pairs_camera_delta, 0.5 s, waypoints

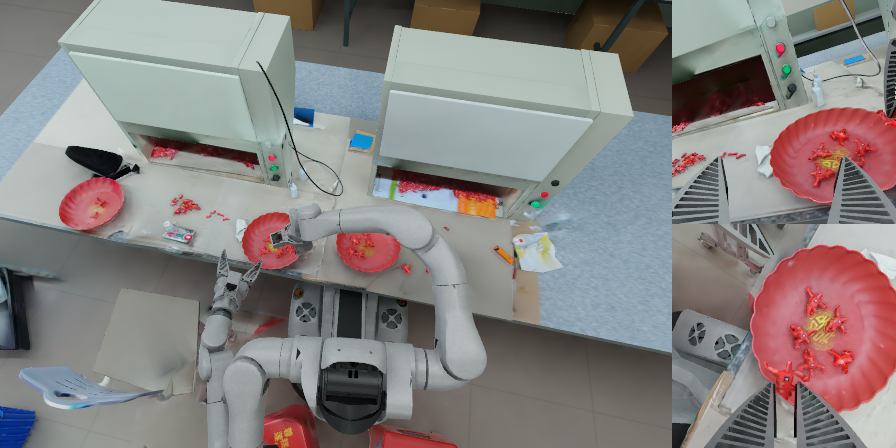R -144 89 1329, -17 32 93, -29 -92 26, 20. L -326 117 1271, 4 -63 78, 94 29 19, 119. Camera 1321, 0 -48 -88

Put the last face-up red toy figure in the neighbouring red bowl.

R: position x=-67 y=+14 z=+25 rotation rx=+1.3 ry=+0.3 rz=+7.6 grip=-2 | L: position x=+0 y=+0 z=+0
